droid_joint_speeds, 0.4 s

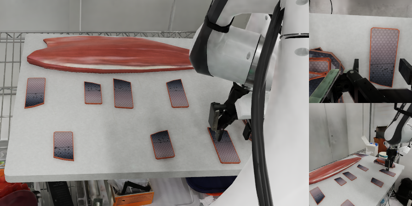R joints -10 36 -8 -120 11 155 -30, 543 -178 63, 0 0 -100, -6 100 0, 66. Camera -126 180 744, 74 -18 -64, -13 -98 13

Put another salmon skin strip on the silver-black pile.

[-0.01, 0.09, 0.03, 0.00, 0.02, 0.09, 0.00, 0.26]
